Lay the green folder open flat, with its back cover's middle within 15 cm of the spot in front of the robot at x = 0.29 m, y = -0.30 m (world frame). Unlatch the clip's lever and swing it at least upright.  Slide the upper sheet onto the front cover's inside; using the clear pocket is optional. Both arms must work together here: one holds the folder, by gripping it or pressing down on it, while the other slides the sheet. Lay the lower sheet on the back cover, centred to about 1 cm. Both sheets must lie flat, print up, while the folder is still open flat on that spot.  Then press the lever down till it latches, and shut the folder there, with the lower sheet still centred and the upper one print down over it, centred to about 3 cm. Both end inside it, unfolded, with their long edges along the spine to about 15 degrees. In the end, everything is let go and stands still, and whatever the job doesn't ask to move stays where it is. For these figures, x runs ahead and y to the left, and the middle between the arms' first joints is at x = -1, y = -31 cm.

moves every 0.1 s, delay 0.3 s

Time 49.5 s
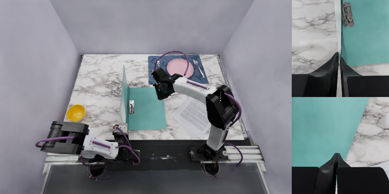C561 R518697361485593535595504530000 L467700317505527596600501494002

R498525507504504497500
R502520506504504497500
R506518505504504497500
R507516503502504497500
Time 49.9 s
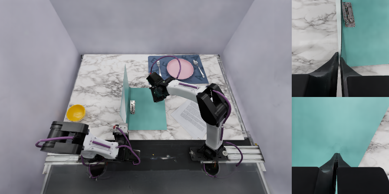C561 R514705362486593535596503528000 L467699317506526596600500494002

R508515502501503496500
R512512499501505496500 L501500500
R516511496501506496500 L502500500
R520510493501507496500 L504500499
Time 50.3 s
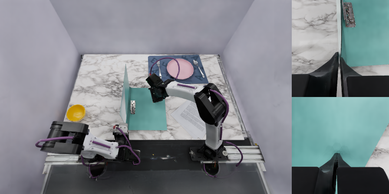C561 R513707363485592537596504528000 L467699317506526596600500494002

R522506493502508496500 L505501499
R524504492502509496500 L506501499
R527505490501509495500 L506501499
R528505488500509495500 L506502499
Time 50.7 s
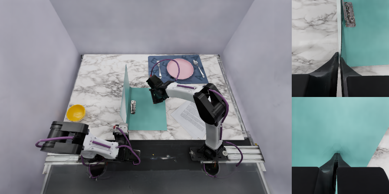C561 R514709362486592538597504526000 L468699317506526596600500494002

R529505488499509494500 L506502499
R525505489499507494500 L503502499
R521505492499506494500 L502502499
R519505493499505494500 L501502500
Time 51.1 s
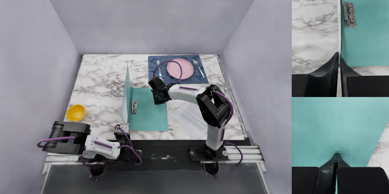C561 R516709360487591540598505521000 L469699317505526596600500494002

R518505494499504494500 L501502500
R518505494499504494500 L501502500
R518505494499504494500 L501502499
R517505494499503494500
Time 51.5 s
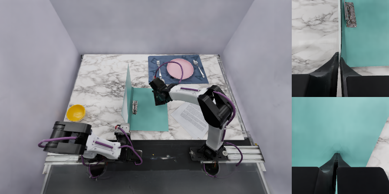C561 R517709359488591540598505519000 L470699317505526596600500495001

R514505495499503495500
R511504496498502496500
R508504497498501497500
R506504498498500498500
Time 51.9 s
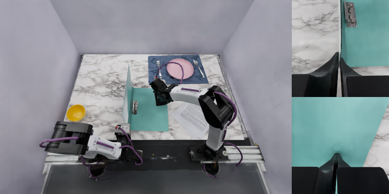C561 R519709358490591541598503517000 L470700317505526596600500495001

R505503498
R505503498
R504503499
R503503499
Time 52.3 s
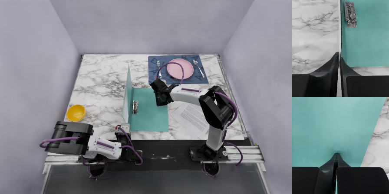C561 R520709358492591541599502516000 L470700317505526596600500495001

R502503499
R501503499
R501503499
R501502499
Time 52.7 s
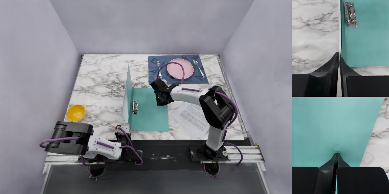C561 R521709358492591541599501515000 L470699317506526596600499494001

R501502499
R501502499
R501502499
R500502499
R500502499
R500502499
R500502499
R500505499 L499500500499500501517
R500508499 L499500500499499501517
R500508499 L501491499499500499517
R499507498 L502483499499500497500
R499507499 L501472499498501496506
R499507498 L499465499497501496500
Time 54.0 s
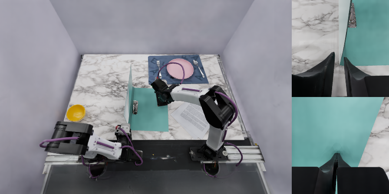C561 R522710358493591540599501516000 L470699317505526596600500494017

R499507498 L496458499495501499506
R499507498 L493455500493501503500
R499507499 L490454501487501506506
R499507498 L487454503482502508505
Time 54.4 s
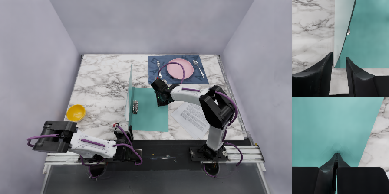C561 R522710358493591540599501516000 L472689316509527596599491494024

R499507499 L485457506476502509507
R499507498 L486461507472504510500
R499507499 L490471511469506510505
R499507498 L494479514467508509500
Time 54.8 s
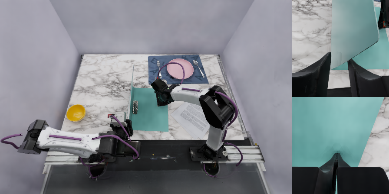C561 R522710358493591540599501516000 L472671317510535593599485495030

R499507498 L498487521468511506500
R499507499 L504492527469513503500
R499507498 L510498540474515500500
R499507498 L514499550479516496500
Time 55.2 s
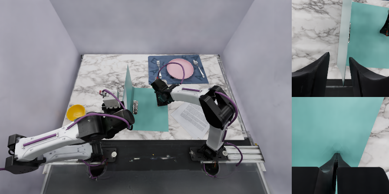C561 R522710358493591541599501516000 L465656325503557582599487506036

R499507498 L514499559485517493500
R499507498 L515496567490516489500
R499507498 L512491572497514486500
R499507498 L510491576501512484500
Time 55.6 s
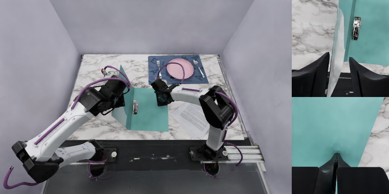C561 R522710358493591541599501516000 L461655338498579562600496509036

R499507499 L505493577503511484500
R499507498 L502493578505510484500
R499507499 L493495573504510480500
R499507498 L484499565503510477500
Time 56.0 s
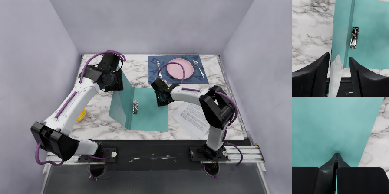C561 R522710358493591541599501516000 L459656357506585552599490506036

R499507498 L474506550501510473500
R499507498 L469511537500510470500
R499507498 L471517524500512468500
R499507498 L472519518501513466500
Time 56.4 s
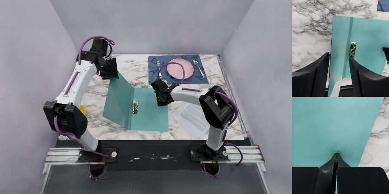C561 R522710358493591541599501516000 L451659376517586548597477507036

R499507498 L475524514503513466500
R499507498 L476527512504513467500
R499507498 L480530511506511471500
R499507498 L482531510508509474500
